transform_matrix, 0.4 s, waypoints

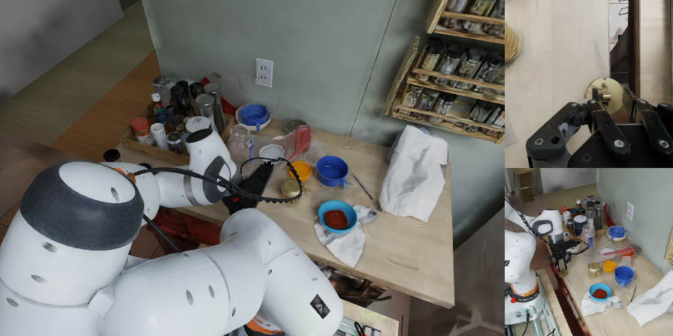R 224 135 40, -3 -38 -93, -100 4 1, 37. Camera -202 -32 854, 60 22 -77, 35 -94 0
matrix: -0.036 -0.999 -0.029 0.224 -0.925 0.045 -0.377 0.135 0.378 0.013 -0.926 0.040; gripper: 0.037

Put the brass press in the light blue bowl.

matrix: -0.029 -1.000 -0.012 0.229 -0.929 0.031 -0.370 0.135 0.370 0.001 -0.929 0.029; gripper: 0.038
